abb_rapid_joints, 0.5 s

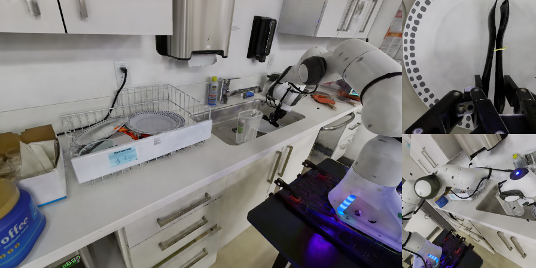R joints -25 69 -18 -72 49 149 120, 625 -479 -59, 33 -6 -94, -18 -98 0, 32. Camera -29 684 532, 67 -54 -51, -59 -80 7
MoveAbsJ [-25.0,68.6,-17.9,-71.9,48.6,149.3,119.5], vmax, fine, tool0;
g_MoveTo 32.0;

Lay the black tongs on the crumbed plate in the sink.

MoveAbsJ [-27.5,83.2,-18.3,-51.5,46.2,145.4,126.0], vmax, fine, tool0;
g_MoveTo 0.3;
